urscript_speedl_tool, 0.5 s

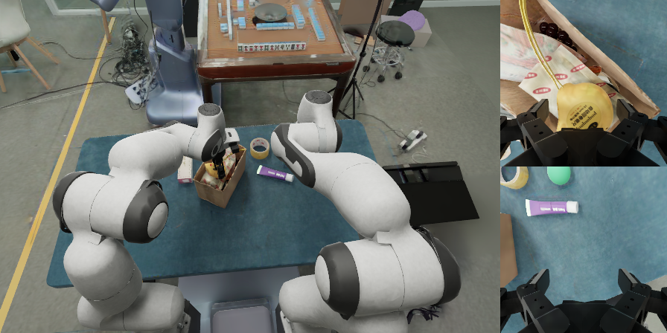R 182 862 576, 0 100 0, 93 0 -36, 85. L -119 977 641, 0 100 0, 32 0 -95, 85. Camera 1147, 1 83 55, 100 -1 0

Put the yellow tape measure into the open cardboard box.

speedl(in_tool([0.000, 0.000, 0.000, 0.00, 0.00, 0.00]), a=5) # right
rq_move(0) # right
speedl(in_tool([-0.001, 0.001, -0.054, 0.00, 0.00, 0.00]), a=5) # left
rq_move(0) # left
